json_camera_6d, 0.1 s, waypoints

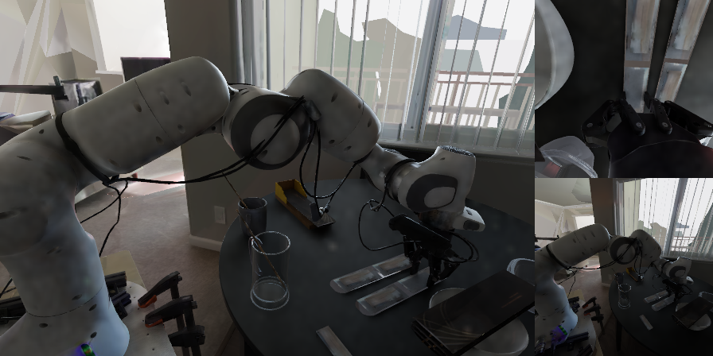R 398 254 799, -1 92 40, -46 -36 81, 45. Camera 562, 1 -92 -39
{"arm": {"position": [0.398, 0.254, 0.799], "rotation": [-0.886, 0.176, -0.430, -0.464, -0.359, 0.810], "gripper": 0.045}}

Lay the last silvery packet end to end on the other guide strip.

{"arm": {"position": [0.398, 0.253, 0.798], "rotation": [-0.886, 0.175, -0.429, -0.463, -0.355, 0.812], "gripper": 0.011}}
